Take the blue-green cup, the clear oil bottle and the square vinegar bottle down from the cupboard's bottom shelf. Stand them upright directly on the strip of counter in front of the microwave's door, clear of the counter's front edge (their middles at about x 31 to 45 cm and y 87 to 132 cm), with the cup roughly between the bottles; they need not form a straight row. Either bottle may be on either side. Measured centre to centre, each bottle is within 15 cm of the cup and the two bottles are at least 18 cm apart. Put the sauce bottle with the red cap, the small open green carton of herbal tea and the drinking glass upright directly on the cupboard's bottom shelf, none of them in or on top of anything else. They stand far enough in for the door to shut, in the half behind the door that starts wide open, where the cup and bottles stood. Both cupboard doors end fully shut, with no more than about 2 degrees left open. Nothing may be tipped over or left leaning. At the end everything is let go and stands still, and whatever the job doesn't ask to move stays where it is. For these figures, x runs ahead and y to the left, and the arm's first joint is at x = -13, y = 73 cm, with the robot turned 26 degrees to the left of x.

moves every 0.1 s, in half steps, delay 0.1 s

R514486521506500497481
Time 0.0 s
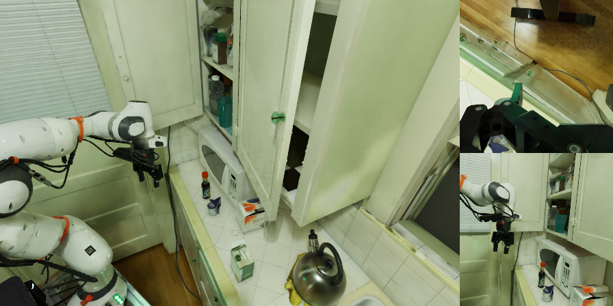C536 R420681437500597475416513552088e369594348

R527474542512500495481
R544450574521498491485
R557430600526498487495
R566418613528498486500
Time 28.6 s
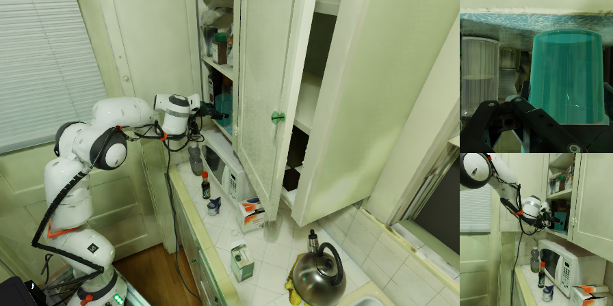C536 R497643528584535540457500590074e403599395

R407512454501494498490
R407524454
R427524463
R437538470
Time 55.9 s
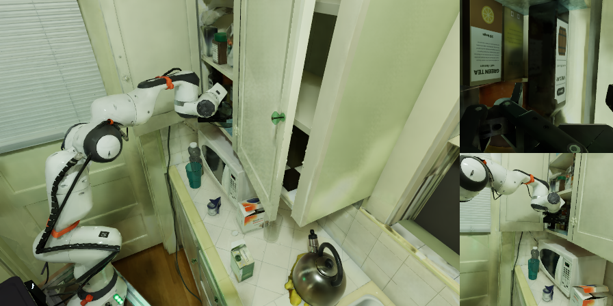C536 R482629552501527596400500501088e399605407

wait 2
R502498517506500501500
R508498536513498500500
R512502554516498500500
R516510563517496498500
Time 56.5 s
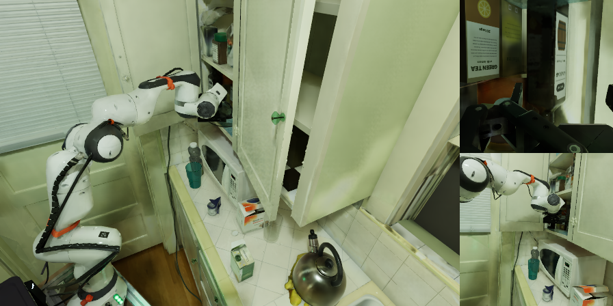C536 R482628555500521598400499500088e400607410

R517514569519496499500
R517514573519496499500
R517512573519496499500
R515510572517496498500
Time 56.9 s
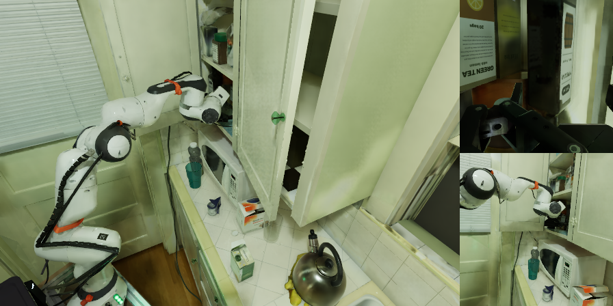C536 R483630563498512599400499498088e403612416

R514506567515496497500
R509504562511494497500
R506504556506492497500
R504504552505492498500
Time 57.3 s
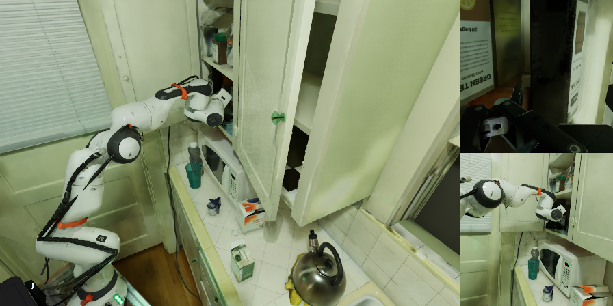C536 R484631572495505600400500495088e407621423

R500504550503492499500
R498504549501490503500
R500502538499492502500
R499502536499492502500
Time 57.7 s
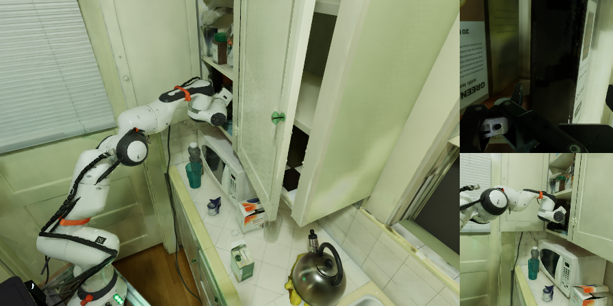C536 R484631577491503600400501491088e411627426

R498502533499494502500
R496502532496494503500
R496502528496494503500
R495504527496494503500
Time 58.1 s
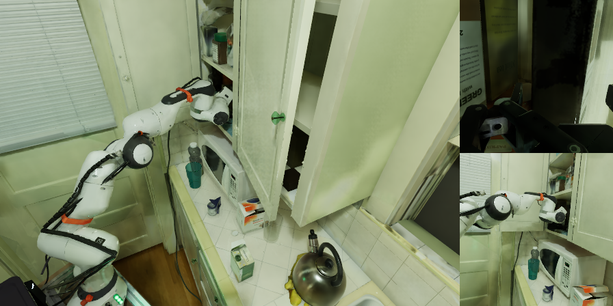C536 R484631580489502599401501489088e413632429

R496506525495494502500
R495506527495492502500
R493506521496494500500
R494508515494496499500
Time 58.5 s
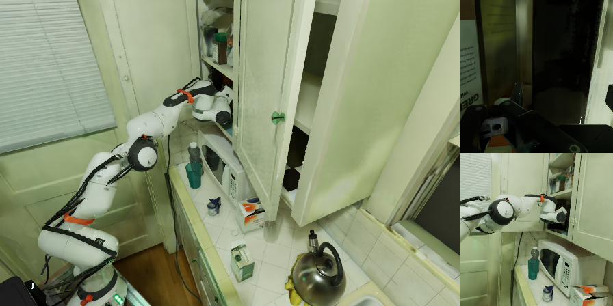C536 R484631583486501599401500486088e416637430

R494508511494498499500
R493506508493498501500
R493504505495498502500
R494504506495498502500
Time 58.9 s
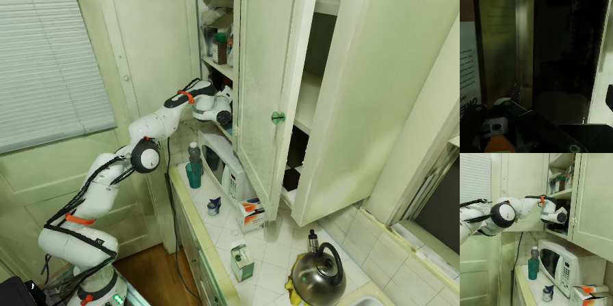C536 R484631584485501599401501485088e418639431

R495504504
R498504504
R499504502
hold
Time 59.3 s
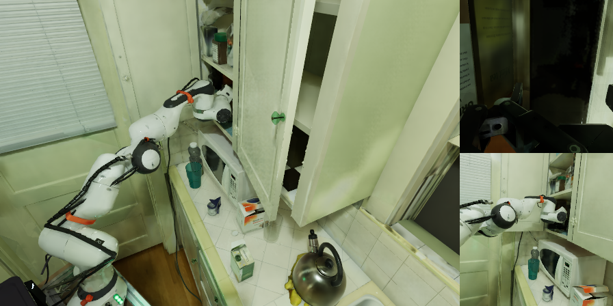C536 R483632585485503599401500485088e418640431

hold
hold
hold
R500498500500500500460
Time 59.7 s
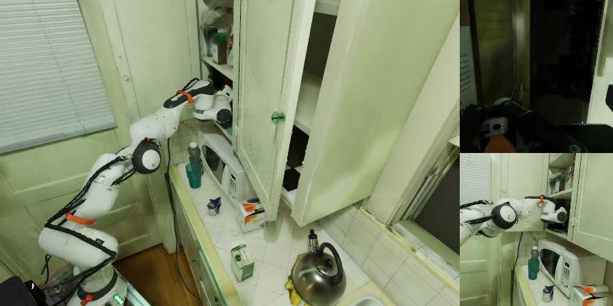C536 R483632585485503599401500485088e418641431

R500498500500500500460
R500498500500500500460
R500500500500500500460
R500500500500500500460
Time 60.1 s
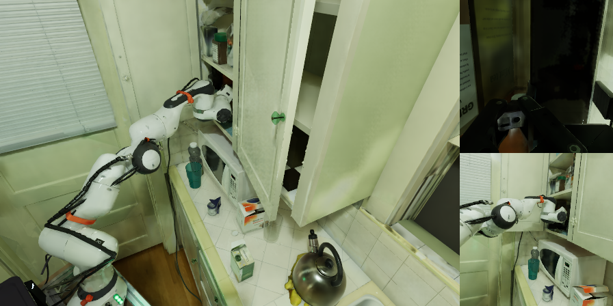C536 R483632585485503599401500485063e418641431

R500500500500500500460
R500500500500500500460
R500500500500500500460
hold
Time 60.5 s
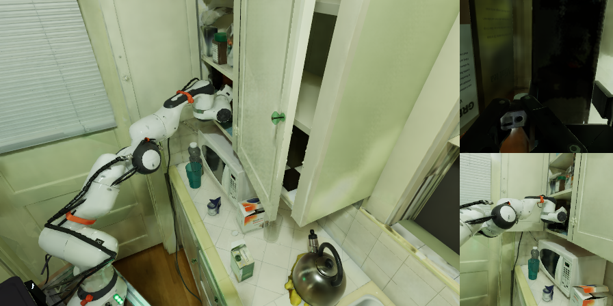C536 R484632585485503599401500485060e418641431

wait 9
R500492500
R500484500
R500484500
R500484500
R500484500
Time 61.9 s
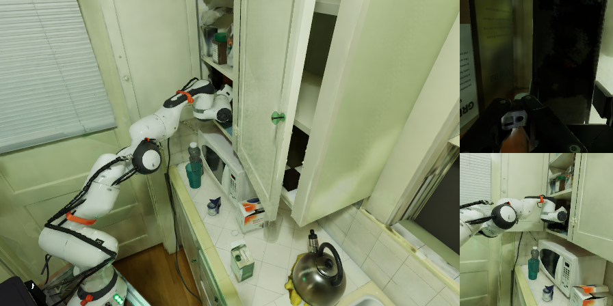C536 R484632585484504599401500484059e419641431

R500484500
R500484500
R500484500
R500484500
R500484500
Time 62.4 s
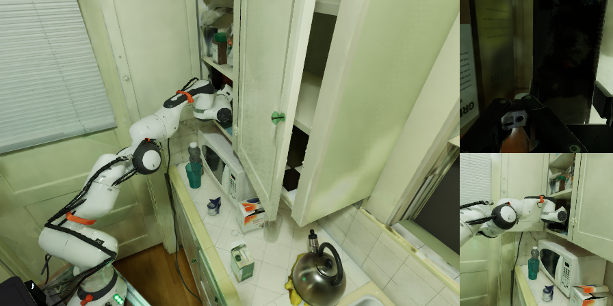C536 R484632585484504599401500484059e419641431

R498484499
R498484499
R498484499
R498484499
R498486499
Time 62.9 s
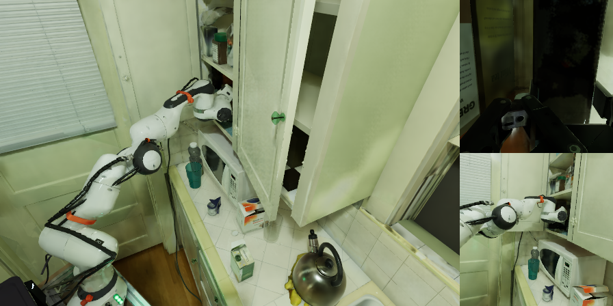C536 R484631585484504599401500484059e419641431

R497488501
R497492501
R497494501
hold
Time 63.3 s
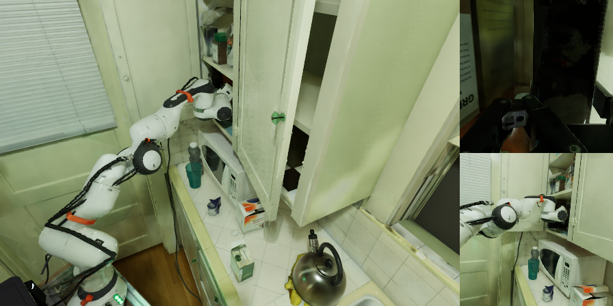C536 R484630585484504599401500484058e419641431

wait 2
R500498484500504500490
R500498466500508500490
R505500448500510500490
R509500434500514500490
R504504422502516501490
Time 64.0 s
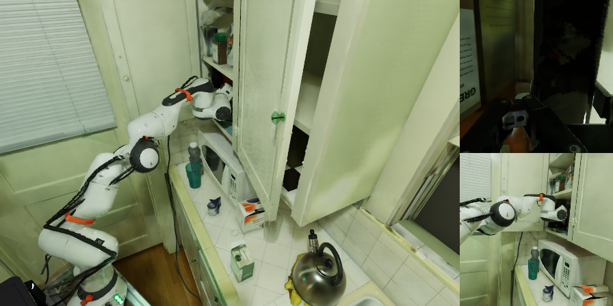C536 R484629583487504599401501487058e416637430

R496506416501520503490
R471512411501524503490
R449516409501528503490
R428520406499530502490
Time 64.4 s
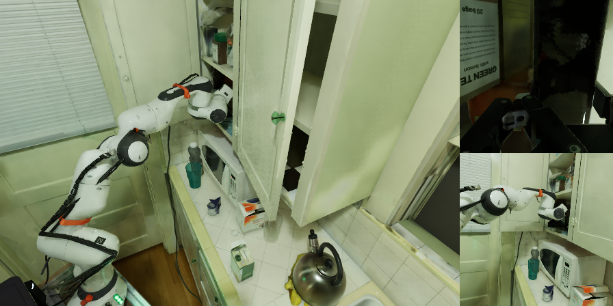C536 R487627574500503600400501500058e408623424

R416522404499530502490
R413522400497526501490
R417522398496522498490
R424522393496518498490
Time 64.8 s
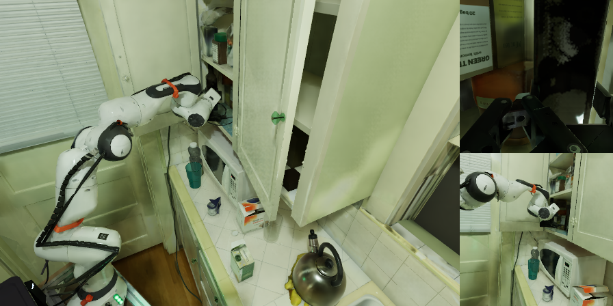C536 R479627566515502599401500515057e399611416

R431520392496516498490
R435520385497508496490
R435518381
R441518383
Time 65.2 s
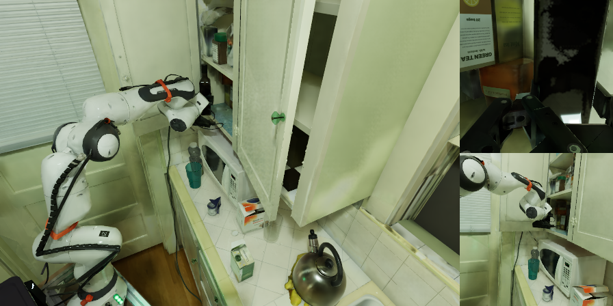C536 R472629555524503597403499524057e395602404

R450520379499490497490
R456524376499482497490
R459526375502474496490
R460520401503474495490
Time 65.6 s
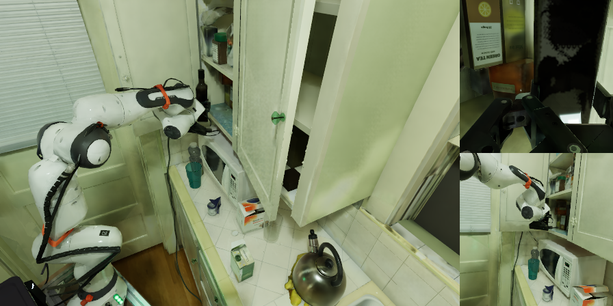C536 R469632539523505597403499523057e395596390

R463530405504474497490
R463540409505474498490
R462550407505472498490
R462542423505476498490
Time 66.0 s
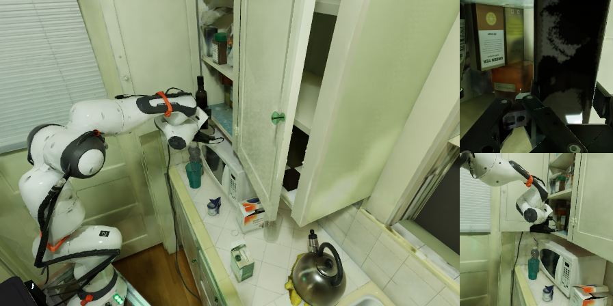C536 R470636529516506599401499516057e397593380

R464550424504480500490
R464554428507480499490
R465564426507480499490
R465552438507482499490
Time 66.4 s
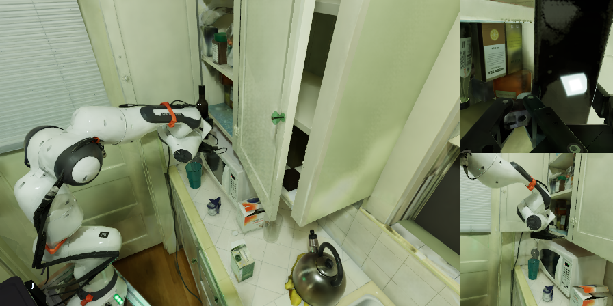C536 R471646519510506599401498510055e398593375

R470556438506484497490
R469558440507486495490
R470566438507486495490
R470552447507486495490
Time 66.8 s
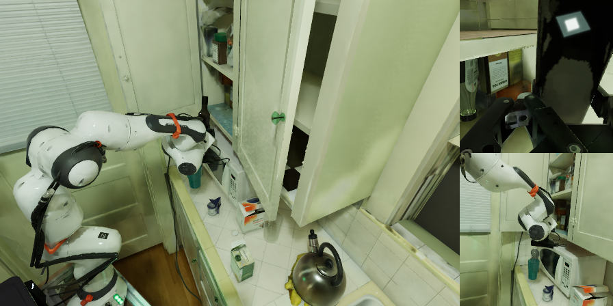C536 R472655512508506600400497508054e399593374

R471558448507488495490
R474562447507488495490
R476572444507488495490
R475558454507490495490
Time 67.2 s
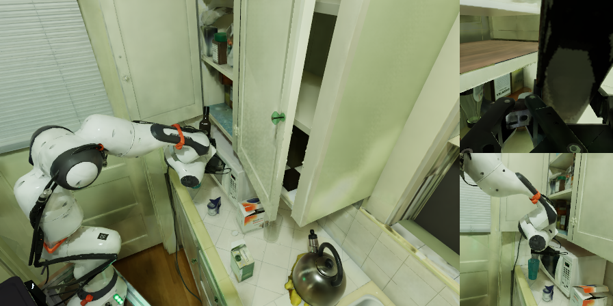C536 R473664507506506600400497507053e400593374

R476562453507490495490
R474564452507490495490
R477572446507490495490
R475556454507492495490
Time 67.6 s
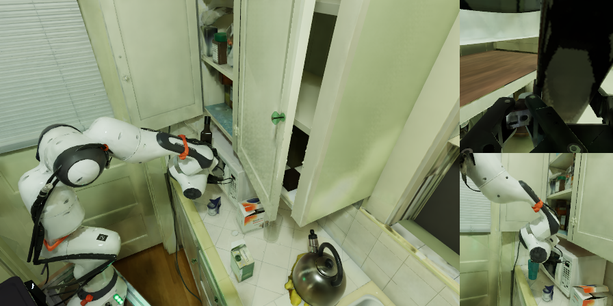C536 R474674501506506600400498506053e401594378

R476560453507492495490
R477560451509492496490
R478568445509492496490
R476554453508492498490
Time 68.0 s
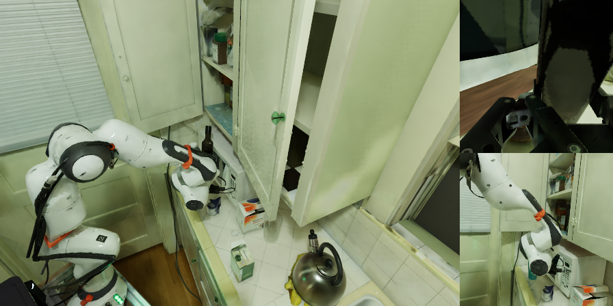C536 R476686495505507600400499505053e403596384

R476558453508494498490
R475562454508494498490
R473564453509496496490
R474574456509502496490
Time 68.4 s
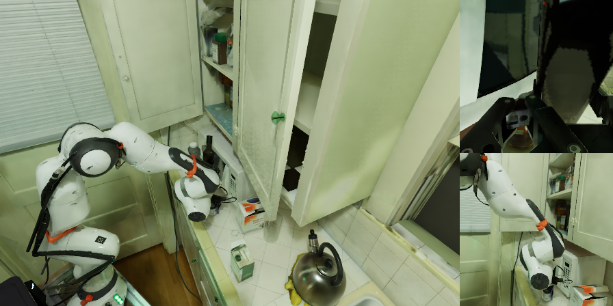C536 R477697490504508600400499504053e406599392

R474580461511506497490
R473554470511506497490
R470552484511512497490
R471544495511516497490e490526552
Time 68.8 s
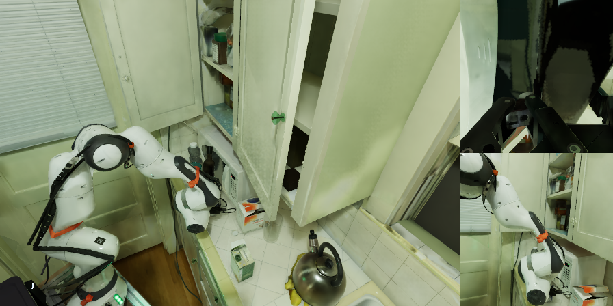C536 R477709487507508599400499507053e408603400

R470530497513516498490e483520543
R469532499511512497490
R471530495506510497490
R476518489507508495490
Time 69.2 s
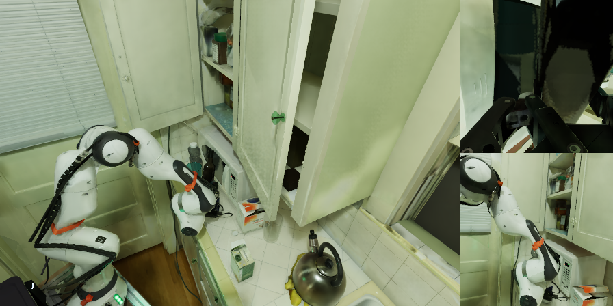C536 R476716489514507599401499515053e408608408

R482512488507508495490e481516531
R483504489510506494490e478516531
R485502490509504496490
R483500489507502495490
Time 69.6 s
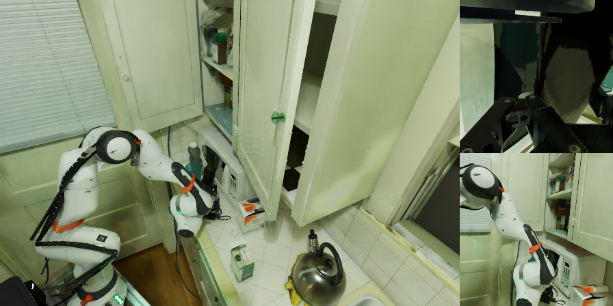C536 R476720490518507598402499518053e406611413

R484502482506502497490
R483506477505502498490e480512521
R482510474e478514524
R480512473
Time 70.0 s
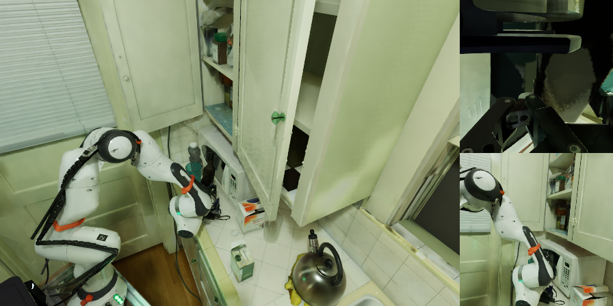C536 R475721491518504598402500518053e405613416

R480512473
R482512470
R482512470
R483512468
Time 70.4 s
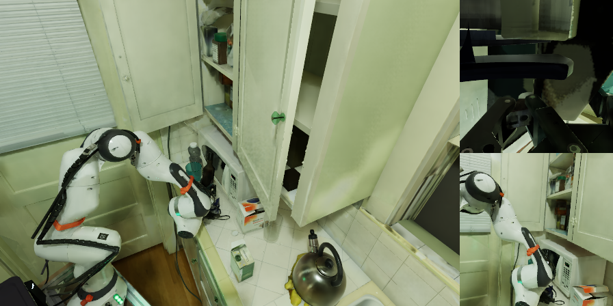C536 R475721492518503598402500518053e404615418

R485512469
R485512469
R484510471
R484510475
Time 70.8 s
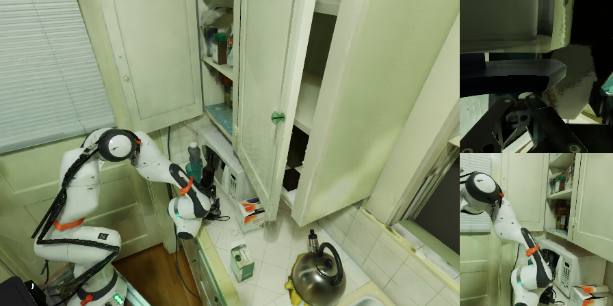C536 R475722490519503598402500519053e403615419

R488506484
R494498494
R501488503
R504480509
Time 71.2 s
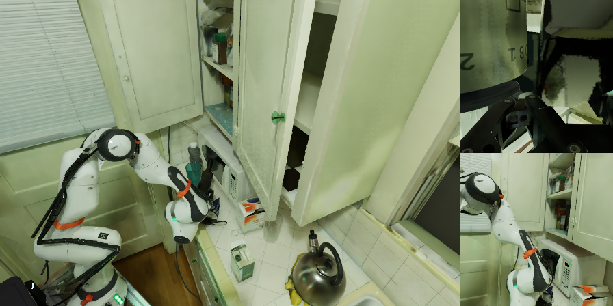C536 R472725487519505598402499519053e403616419

R506478510
R506478510
R506480510
R507484508
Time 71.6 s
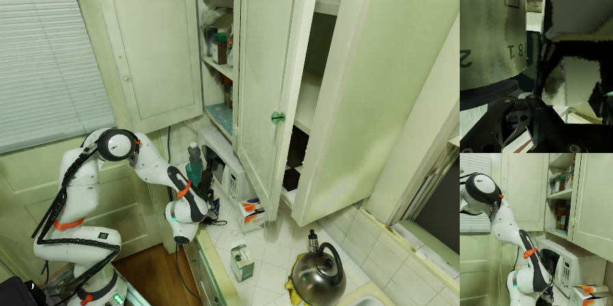C536 R472724487519504598402499519053e402615419

R506486506
R505490503
R506494501
R504498500
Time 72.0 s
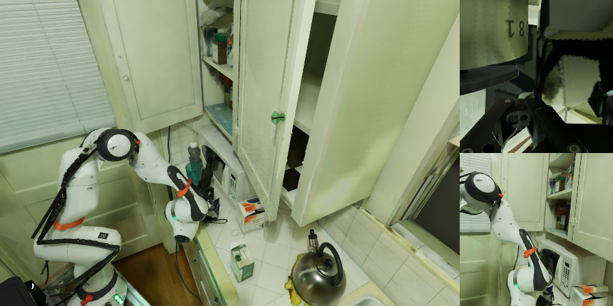C536 R472722488519503598402500519052e402615419

R504502497
R504504497
R504504497
R504504497
R504504497
R504504497
R504504497
R504504497
R503504499
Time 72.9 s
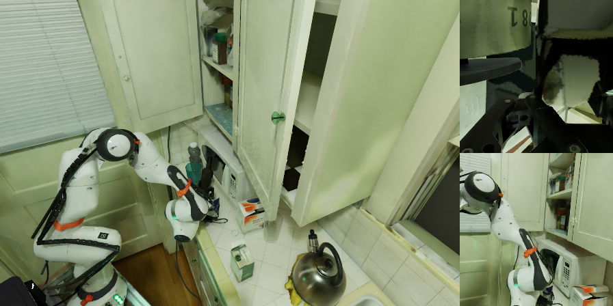C536 R473722488519503598402500519052e403615419

R501504498
R500504500
hold
hold
hold
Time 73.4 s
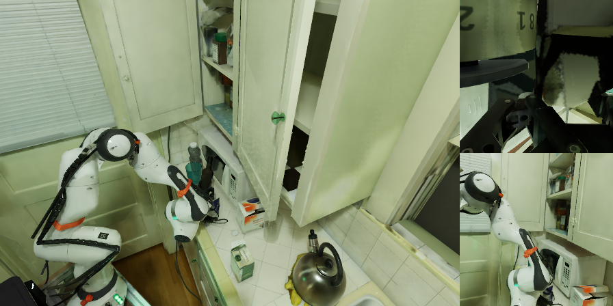C536 R473722488519503598402500519052e403615419

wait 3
R498500504500504500490
R497500505500508500490
R497500505500512500490
R497498505501516498490
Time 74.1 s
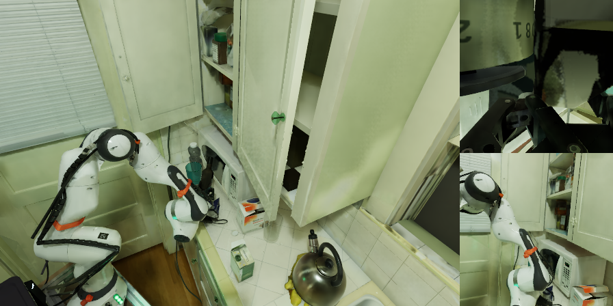C536 R473723488521504598402499521052e403614418

R499494502501514498490
R501492498501514498490e475494500
R503492495501512498490e477496501
R501494494501510498490
